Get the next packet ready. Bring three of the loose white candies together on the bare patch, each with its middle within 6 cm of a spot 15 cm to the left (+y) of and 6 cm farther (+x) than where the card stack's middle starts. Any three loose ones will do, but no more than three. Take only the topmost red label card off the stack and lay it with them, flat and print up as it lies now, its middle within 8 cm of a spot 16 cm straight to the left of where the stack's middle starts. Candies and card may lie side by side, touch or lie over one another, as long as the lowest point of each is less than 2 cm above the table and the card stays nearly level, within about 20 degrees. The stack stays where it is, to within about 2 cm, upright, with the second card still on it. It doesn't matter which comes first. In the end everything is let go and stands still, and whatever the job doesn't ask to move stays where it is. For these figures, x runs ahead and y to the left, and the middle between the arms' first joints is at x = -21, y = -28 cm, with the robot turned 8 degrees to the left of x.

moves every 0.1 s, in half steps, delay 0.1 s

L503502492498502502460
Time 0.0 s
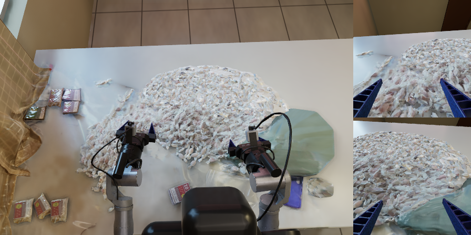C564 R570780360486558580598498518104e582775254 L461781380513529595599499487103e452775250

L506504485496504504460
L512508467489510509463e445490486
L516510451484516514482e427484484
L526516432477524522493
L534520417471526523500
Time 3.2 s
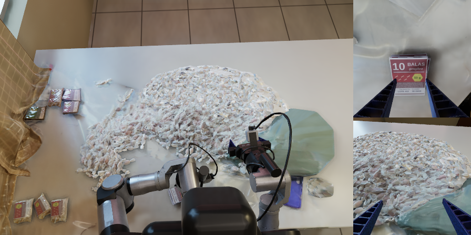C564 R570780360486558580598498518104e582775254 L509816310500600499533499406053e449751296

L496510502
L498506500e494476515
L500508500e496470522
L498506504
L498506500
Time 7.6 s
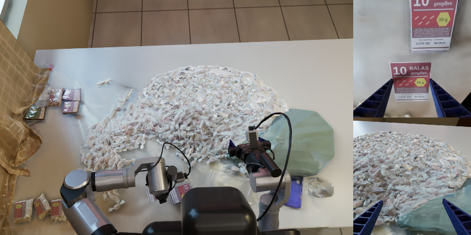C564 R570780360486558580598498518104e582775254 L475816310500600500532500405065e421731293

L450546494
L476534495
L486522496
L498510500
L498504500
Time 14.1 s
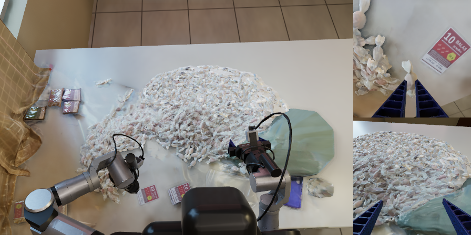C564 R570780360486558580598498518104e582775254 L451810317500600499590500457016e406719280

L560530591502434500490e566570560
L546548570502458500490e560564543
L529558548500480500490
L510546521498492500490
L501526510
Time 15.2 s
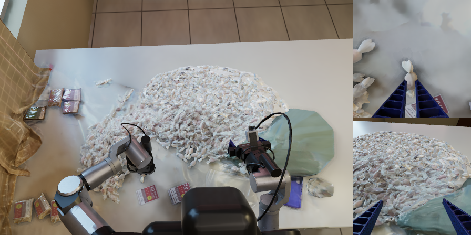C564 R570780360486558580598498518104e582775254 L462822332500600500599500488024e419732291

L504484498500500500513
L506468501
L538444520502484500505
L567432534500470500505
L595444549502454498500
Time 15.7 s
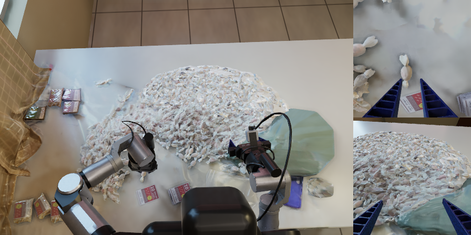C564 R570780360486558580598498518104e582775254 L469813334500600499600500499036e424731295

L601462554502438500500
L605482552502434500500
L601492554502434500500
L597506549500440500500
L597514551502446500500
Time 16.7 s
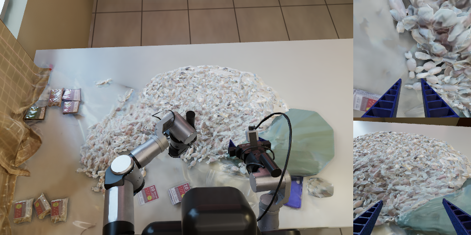C564 R570780360486558580598498518104e582775254 L506812352500600499573500568036e461733308

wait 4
L495516507502494498500
L492530513504490498500
L491546507502490500500
L498550500500492498500
L496538498
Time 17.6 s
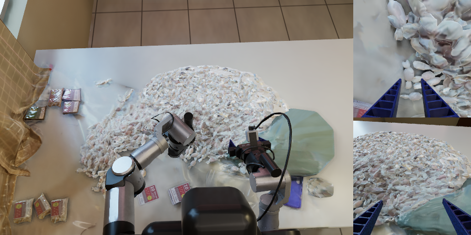C564 R570780360486558580598498518104e582775254 L505820354501600502568497573036e462736307

L496524498
L500512498
L498508498
L498506500500500502464
L498504498500500502464
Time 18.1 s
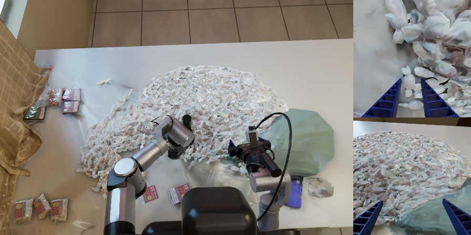C564 R570780360486558580598498518104e582775254 L505823354501600502567498574022e462737306

L500502498500502500479
L500500500500502500487
L498500500500500500487
L498500500500500500487
hold
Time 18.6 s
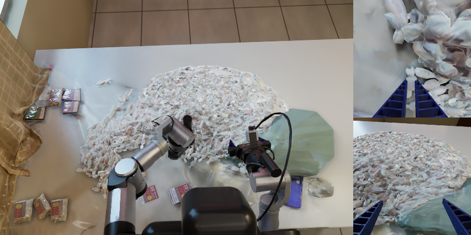C564 R570780360486558580598498518104e582775254 L505823354501600502568498573014e461737306

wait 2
L498484498
L496468496
L474446481500518500490
L449430468500538500490
L432448458500556500490
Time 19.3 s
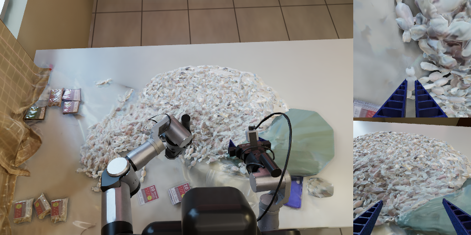C564 R570780360486558580598498518104e582775254 L498813351500600502577499564014e452735306

L433470452500566500490
L427492447498566502490
L429502448498566502490
L426522447498564502490
L422538445498564500490
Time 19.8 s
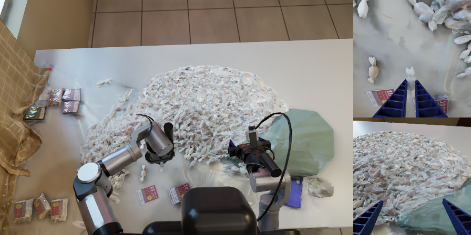C564 R570780360486558580598498518104e582775254 L480811339500600501600499508014e432732300

L439554457498540500490
L461560471500516500490
L483544486
L493526493
L502510502
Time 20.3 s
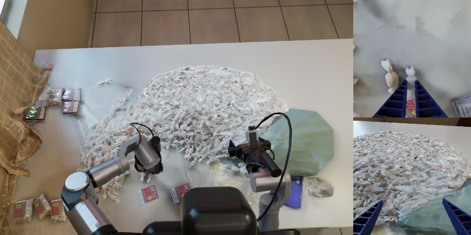C564 R570780360486558580598498518104e582775254 L470822332500600500599500488014e424734294

L502504500
hold
hold
L500500502500500500519
L500500500500500500519
L504484500500500500514
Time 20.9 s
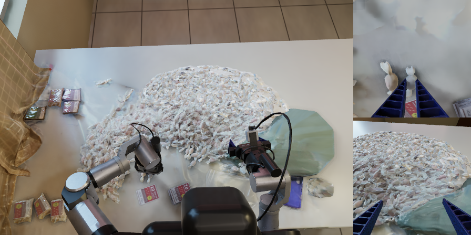C564 R570780360486558580598498518104e582775254 L470823332500600500599500488030e425734295

L508468501
L541444513500508500504
L570432518500516500505
L603444528502530498500
L613462531502538500500
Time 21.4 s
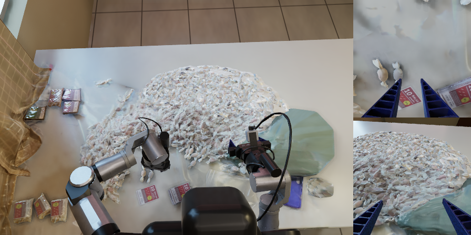C564 R570780360486558580598498518104e582775254 L484811335501600500597499476036e434731300

L622482528500542502500
L621492532500542502500
L611506529500536502500
L603514530500530500500
L572518522500518500500
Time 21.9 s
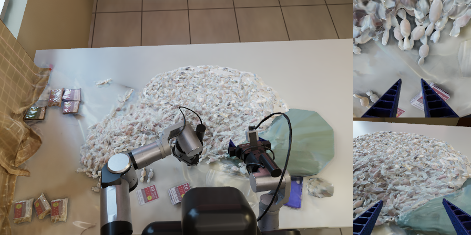C564 R570780360486558580598498518104e582775254 L517810342501600500581499442036e461730309

L543514515502506502500
L513508508
L504502502
L498500504
hold
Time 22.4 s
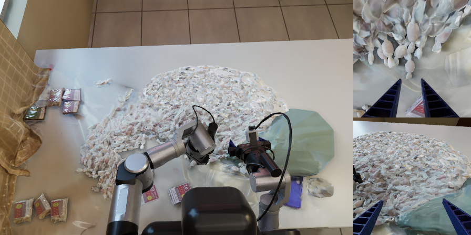C564 R570780360486558580598498518104e582775254 L521812344500600500580500440036e471730309

hold
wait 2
L502514502500510500500
L502530504498520500500
L500544502498518500500
L496550502500512500500
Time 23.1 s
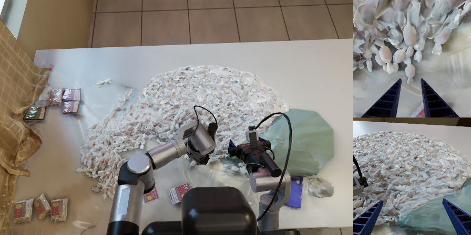C564 R570780360486558580598498518104e582775254 L521817345500600500573500432036e473732308

L496538498500506500500
L496524498
L500512500
L498508498
L498504498500500502464
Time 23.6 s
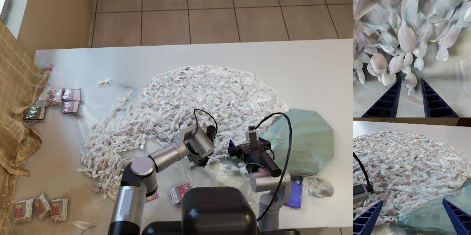C564 R570780360486558580598498518104e582775254 L521822345500600500571500430029e475734307

L498504498500500502464
L500502500498500500478
L498500500498500500487
L498500500500498500487
L498500500500500500487
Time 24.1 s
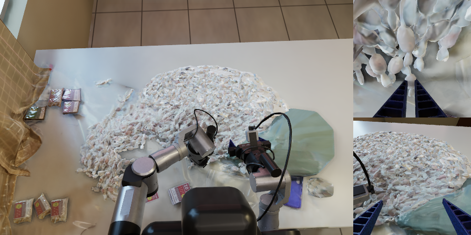C564 R570780360486558580598498518104e582775254 L521823345500600500571500430014e475734307

hold
hold
L496482498
L492464497
L461442488500484500490
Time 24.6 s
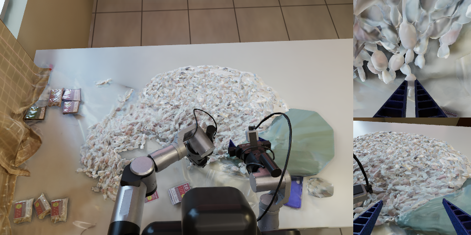C564 R570780360486558580598498518104e582775254 L520820344500600499571500430014e469734307

L429428474500468498490
L398450462502452498490
L387474453500440498490
L379510450498440500490
L382530454500444498490
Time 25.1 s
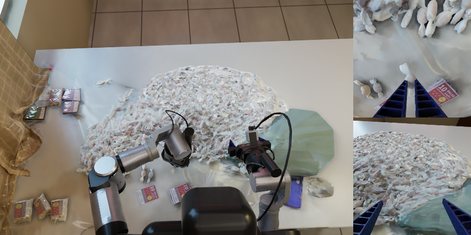C564 R570780360486558580598498518104e582775254 L493810336500600500596500471014e443732305

L414552464500464498490
L444562476500484500490
L478548485
L491530493
L500510502
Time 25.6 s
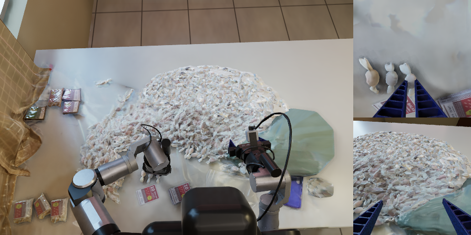C564 R570780360486558580598498518104e582775254 L479822331500600500599500489014e429736297

hold
hold
hold
L502500500500500498519
L502500500500500498519
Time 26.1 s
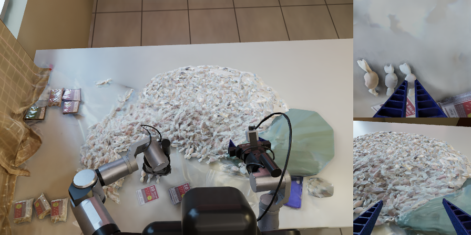C564 R570780360486558580598498518104e582775254 L479822330500600500599500489016e428735297

L500480500500500500515
L500460500
L500418496
L501388490
L503406494
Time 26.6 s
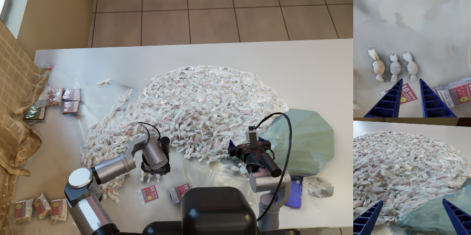C564 R570780360486558580598498518104e582775254 L479808329500600499599500489031e426731297

L503438494
L501472494
L502488500
hold
hold
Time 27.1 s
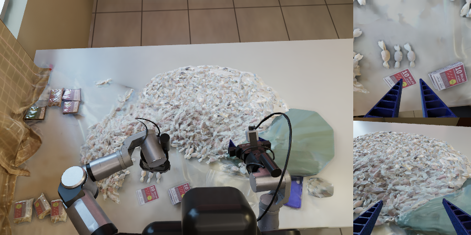C564 R570780360486558580598498518104e582775254 L479800328500600500599500489031e424726298

hold
hold
hold
hold
hold
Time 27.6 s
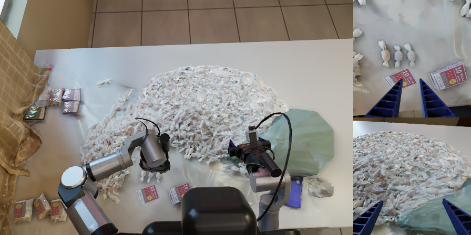C564 R570780360486558580598498518104e582775254 L479800328500600500599500489031e424726298

hold
hold
hold
hold
hold
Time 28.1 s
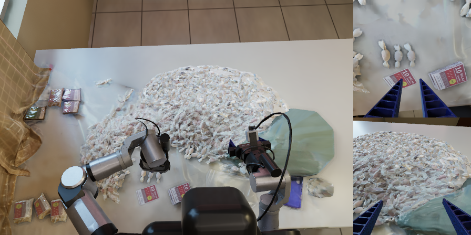C564 R570780360486558580598498518104e582775254 L479800328500600500599500489031e424726298

done
